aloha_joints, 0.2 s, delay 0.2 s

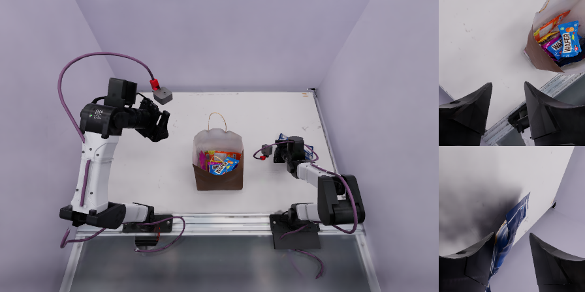R joints 3 77 25 11 1 -87, 340 -323 66, 74 2 -67, 67 -1 74, 55. L joints -12 77 108 -84 19 22, 246 209 357, 49 -43 -75, -65 -76 1, 53. Camera -163 14 969, 49 -1 -87, -1 -100 1
[-0.217, 1.345, 1.892, -1.463, 0.325, 0.376, 0.60, 0.055, 1.346, 0.429, 0.188, 0.021, -1.523, 0.62]

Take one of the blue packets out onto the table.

[-0.217, 1.345, 1.892, -1.463, 0.325, 0.376, 0.60, 0.038, 1.357, 0.424, 0.221, 0.034, -1.536, 0.63]
